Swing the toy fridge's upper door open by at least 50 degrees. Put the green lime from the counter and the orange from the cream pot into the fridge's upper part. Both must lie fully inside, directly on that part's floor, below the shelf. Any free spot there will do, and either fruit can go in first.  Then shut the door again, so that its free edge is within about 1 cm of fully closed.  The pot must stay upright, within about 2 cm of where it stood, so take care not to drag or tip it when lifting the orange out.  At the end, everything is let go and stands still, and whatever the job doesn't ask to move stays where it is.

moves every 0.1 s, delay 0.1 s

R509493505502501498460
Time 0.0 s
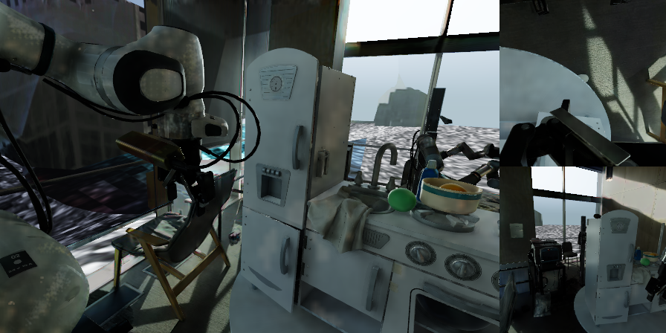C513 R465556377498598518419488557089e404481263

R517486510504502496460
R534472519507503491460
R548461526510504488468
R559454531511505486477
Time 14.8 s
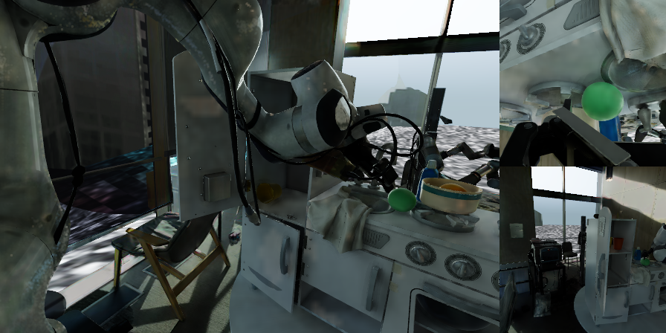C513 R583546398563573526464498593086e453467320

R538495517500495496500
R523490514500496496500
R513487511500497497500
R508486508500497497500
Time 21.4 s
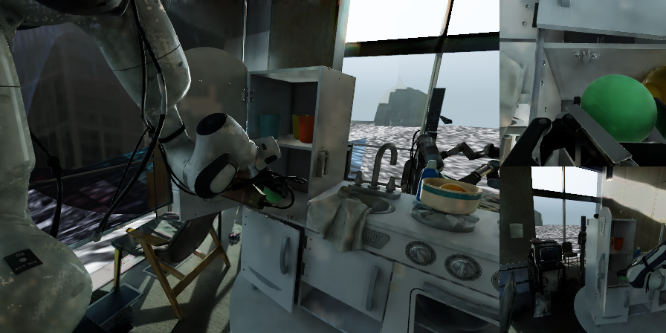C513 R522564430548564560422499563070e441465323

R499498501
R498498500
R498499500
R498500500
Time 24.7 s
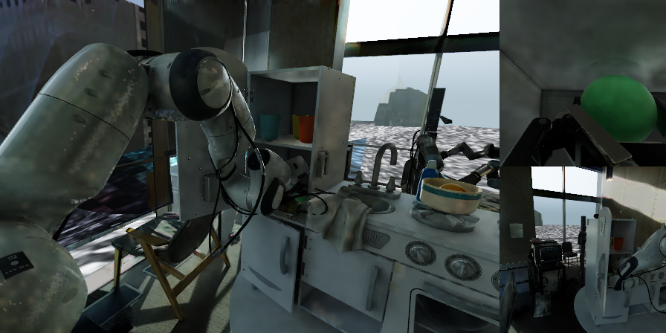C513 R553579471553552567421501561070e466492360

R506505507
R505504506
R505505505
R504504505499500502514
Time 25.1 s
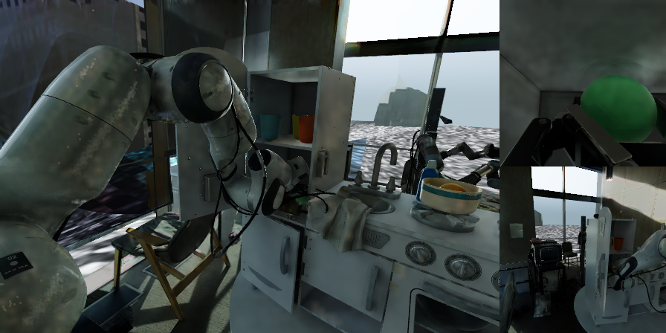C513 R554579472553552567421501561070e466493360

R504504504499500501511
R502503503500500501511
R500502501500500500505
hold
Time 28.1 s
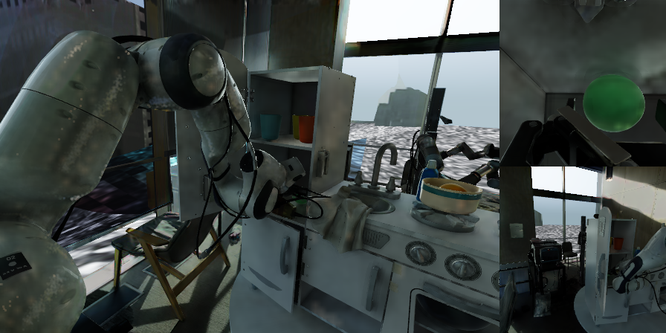C513 R546577462553552567421500561081e463485354

R448466430493498505500
R447462425492498506500
R446460422490497506500
R460457419488499508492
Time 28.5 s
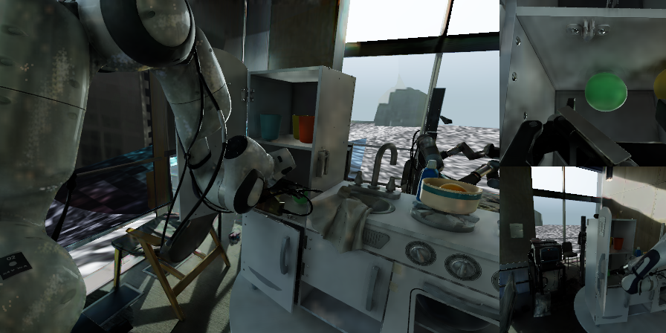C513 R534569445550556565421498562081e453472338

R474454416487501509492
R500452418486506510494
R519450422487509510500
R538452433487511509500
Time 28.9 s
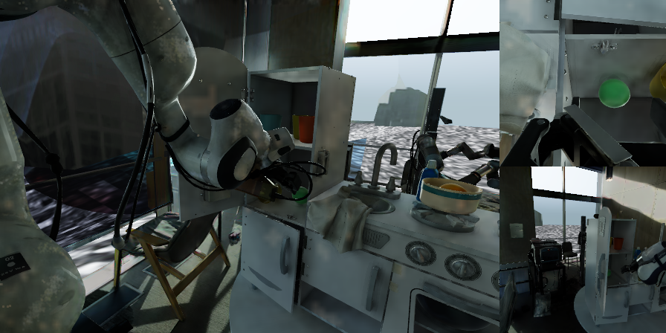C513 R529557422546568557424497565072e438463314

R551455442487511508500
R566458457488509506500
R577461468488507504500
R587466482489504502500
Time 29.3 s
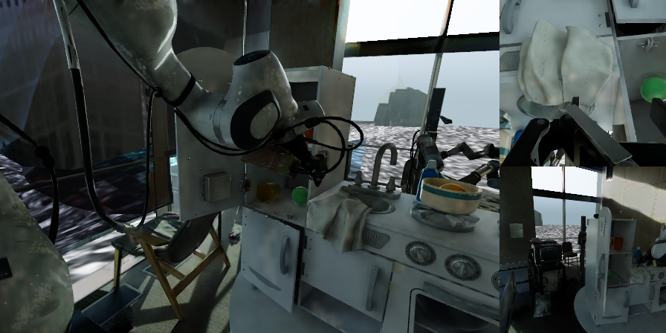C513 R541544403545578544433497574072e431463302

R594471492490502501500
R599476501491501500500
R601479507491500500500
R602480510491499500500
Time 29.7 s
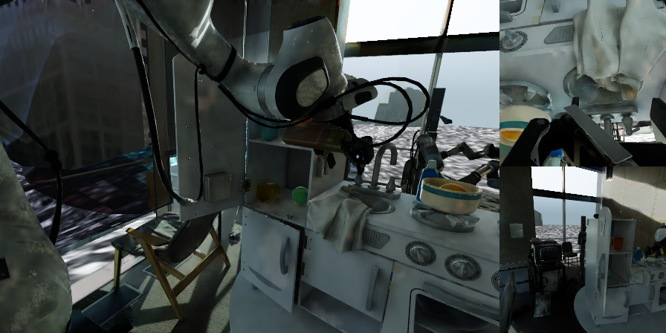C513 R563535396545581537436501577072e439463308

R603480512492498500500
R604482512492496499500
R605485512492494498500
R605493513492491498500
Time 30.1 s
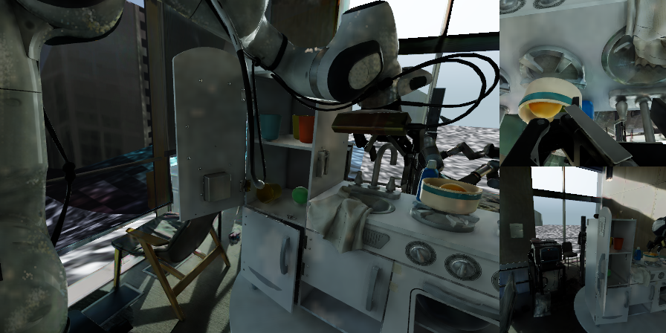C513 R589529395545583532436506576072e454468322

R605500514492488498500
R598507516493486497500
R591511517494485497500
R575510518496486497500
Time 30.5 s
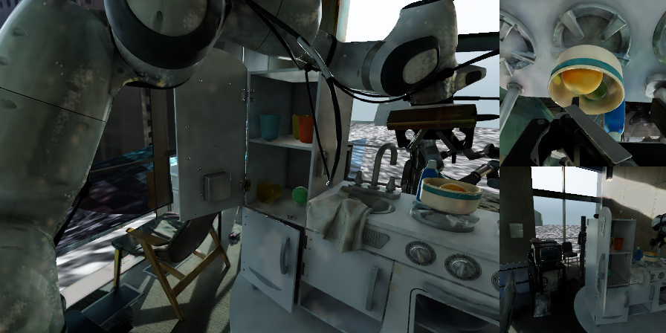C513 R614528394544585529429512570072e473480333

R562506517498488497500
R543495516500491496500
R527491514501494497500
R515494510501495499500
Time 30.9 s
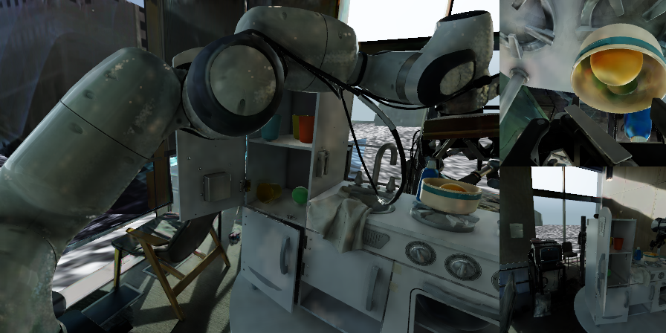C513 R629532396543586529424516563072e490497337

R509497508502496500500
R507500505502497500500e514518497
R506502503502498500500
R506501501
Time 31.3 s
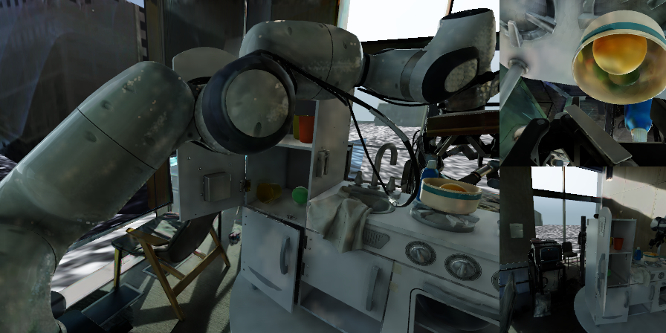C513 R631531398542585531423516561072e493502338

R505495500
R502489502
R500487503
R498490502
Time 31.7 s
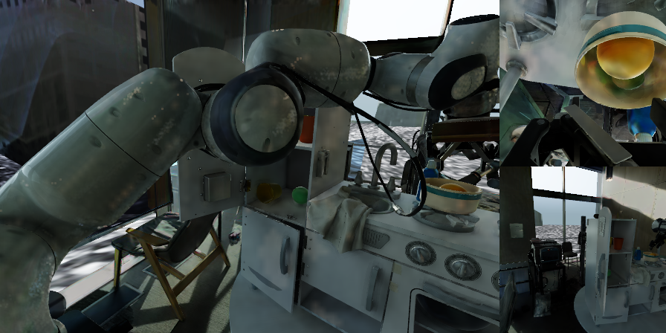C513 R632532398542585533422515561072e495505337

R499495500
hold
R499502498
R499502499
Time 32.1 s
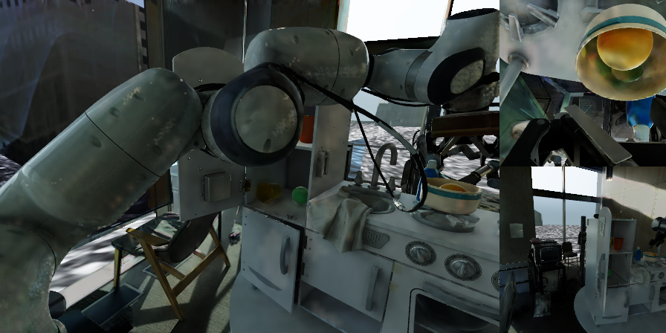C513 R632530398543584533422516560072e495505337

R499502499
R499502500
R499502500
R499502500
R499502500
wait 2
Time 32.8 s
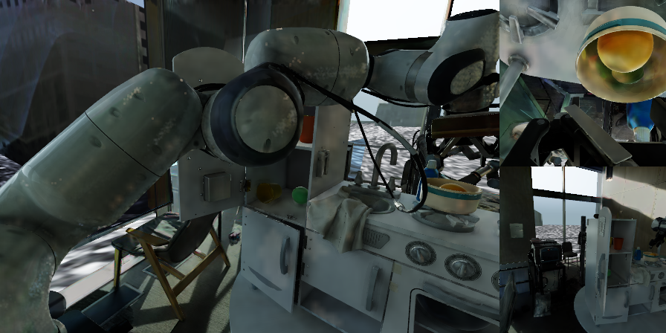C513 R632531398542585532422516560072e495505337

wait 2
R499498500
R500498499
R500498499
R498508501500499501500
R497518503499499503500
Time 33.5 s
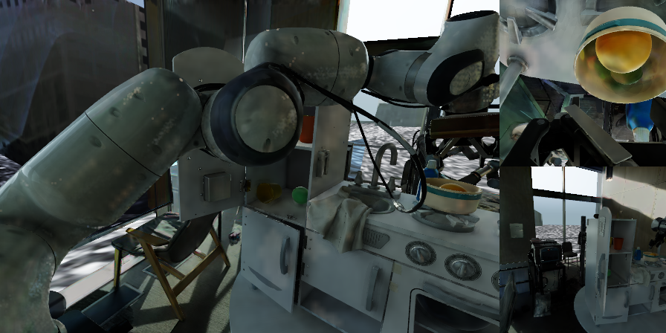C513 R632531398542585532422516561072e495505337

R497527504499499504500
R498531505499499504500
R499533504499499504500
R501533503499499504500
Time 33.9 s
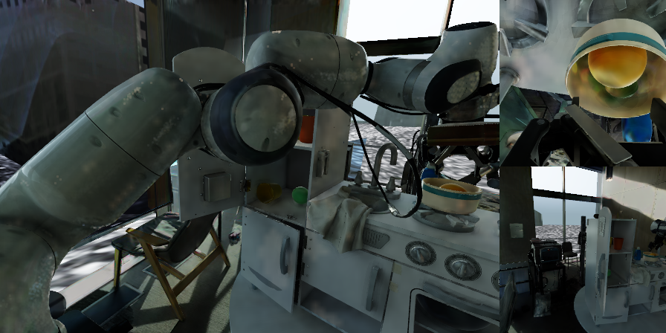C513 R630538399538587531421513560072e495505338

R503531503499499503500
R504529503499499503500
R504523503
R504518503
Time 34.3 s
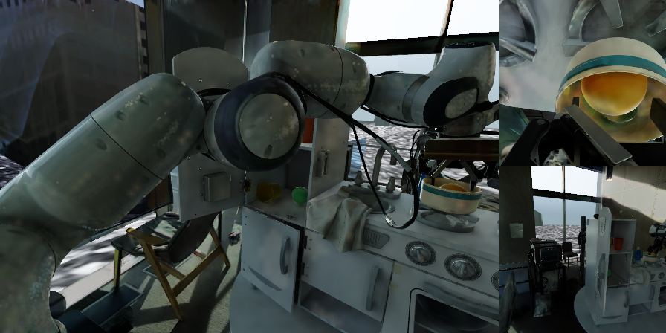C513 R630547399535589529421511560072e496507338

R504510503
R504505503
R504503503
R504503503
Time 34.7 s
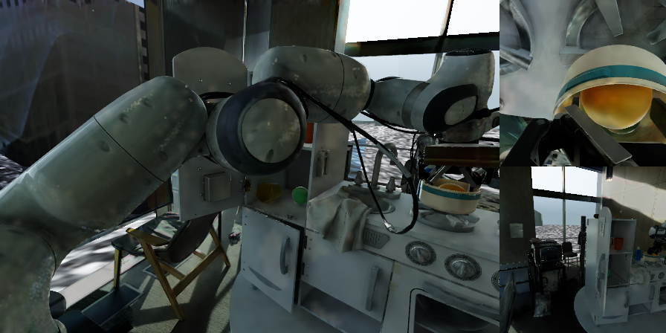C513 R630549399534590529421511560072e496508339

R504503503
R504503503
R504503502501499500460
R504502502501499499460
R504501501501499499460
R504500501500499499460
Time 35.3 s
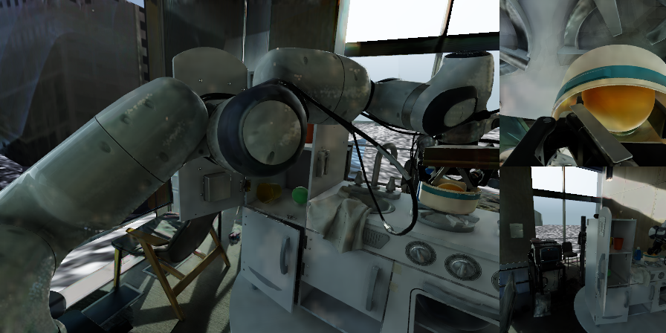C513 R630550399534590529421511560064e497508339

R503500500500499500460
R502500500500499500460
hold
hold
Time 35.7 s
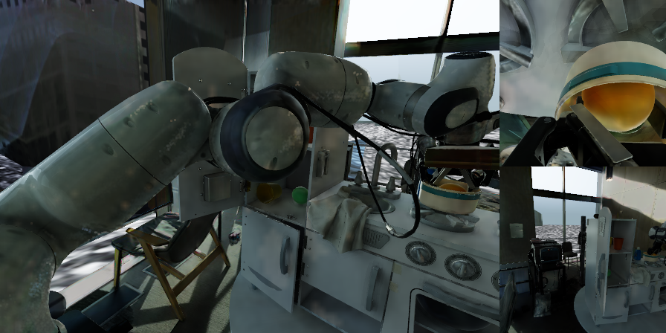C513 R632550399535589530421511560064e498510339

R497500500
R497500500
R497500500
R498500500
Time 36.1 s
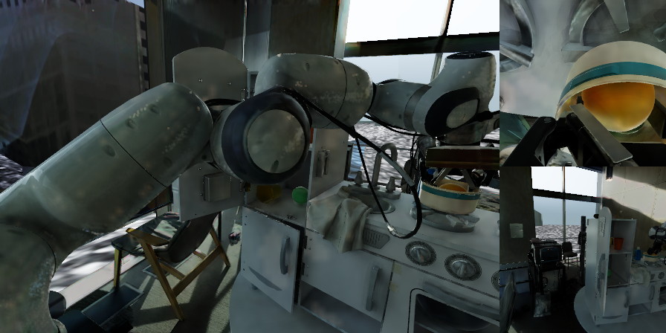C513 R631550399534589529420511559064e498511339

hold
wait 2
R500488501501500499490
R500476502502500497490
R500460502503500495490
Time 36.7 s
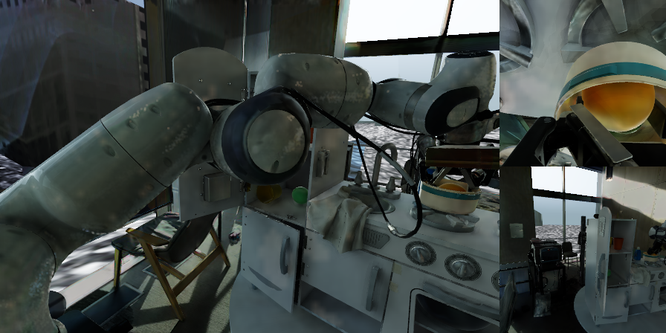C513 R631549399534589530420511559064e498510339

R500448501503500494490
R496438498504501493490
R491433496505502492490
R478448491506505495490
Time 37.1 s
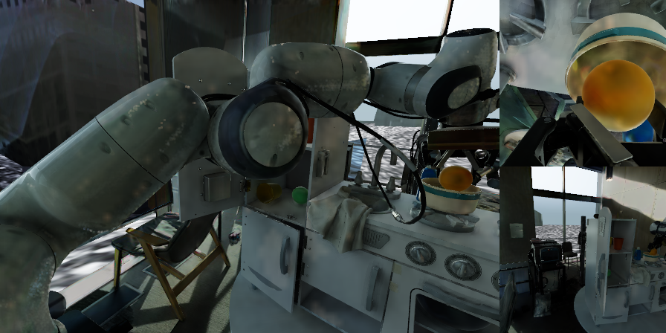C513 R632536400540586532421515559064e496507338

R469468488506506497490
R451484483507509500490
R452496482505509501490
R433506475506512504490
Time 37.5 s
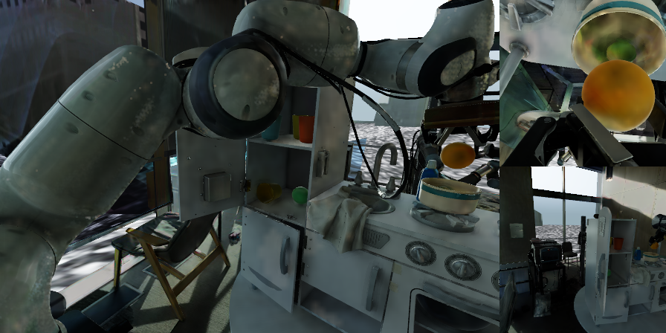C513 R628522400547581536424516563064e488494336

R440515475505510505490
R427516470507513504490
R413518470509514504490
R400517470510514503490
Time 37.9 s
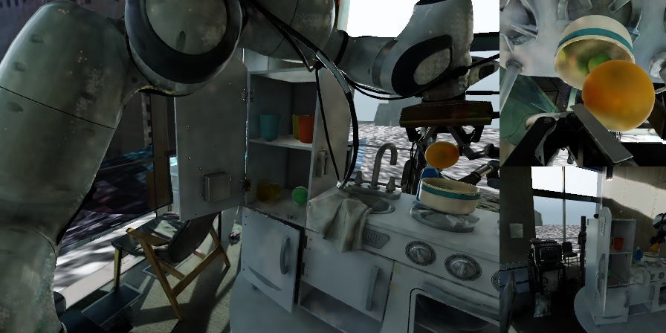C513 R616523396548580537429510570064e473479331

R388523477509511502490
R380533482508508502490
R380545492506503502490
R384548503505499500490
